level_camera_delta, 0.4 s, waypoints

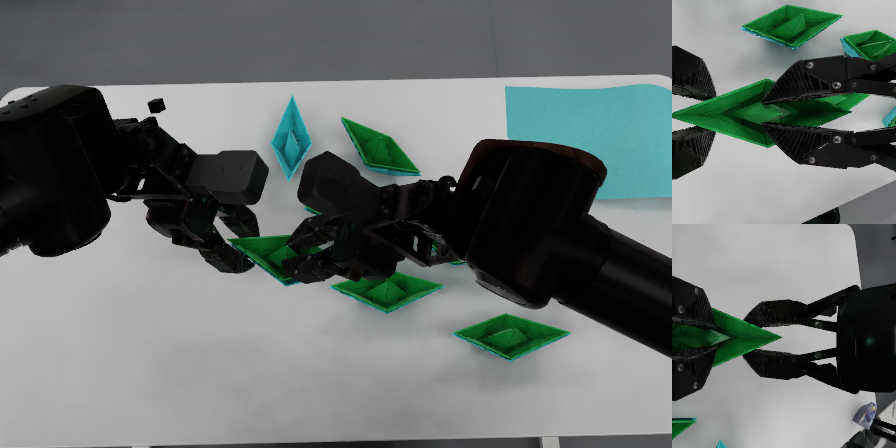R -60 702 278, -66 73 15, 22 0 98, 17. L -117 731 292, 39 92 -9, -22 0 -97, 21. Camera 857, 0 91 42, 100 0 0

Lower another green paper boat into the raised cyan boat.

R502511500500500500497 L500500500500500500497
